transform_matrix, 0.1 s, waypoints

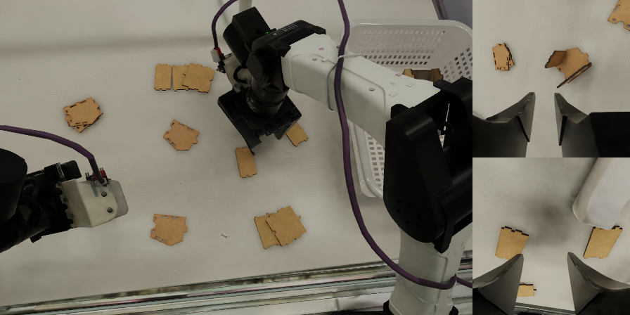R 328 -113 31, 6 4 -100, 56 -83 0, 53. L 208 189 119, 56 -44 -70, -83 -33 -45, 22. Camera 21 5 719, 37 -9 -93, -2 -100 9
right matrix: 0.828 0.558 0.060 0.328 0.556 -0.830 0.043 -0.113 0.074 -0.002 -0.997 0.031; gripper: 0.053
left matrix: 0.035 -0.827 0.561 0.208 -0.836 -0.333 -0.437 0.189 0.548 -0.453 -0.703 0.119; gripper: 0.022

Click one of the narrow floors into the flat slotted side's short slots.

right matrix: 0.800 0.551 0.238 0.367 0.530 -0.834 0.152 -0.142 0.282 0.004 -0.959 0.040
left matrix: 0.045 -0.828 0.558 0.207 -0.835 -0.338 -0.434 0.189 0.548 -0.447 -0.707 0.118
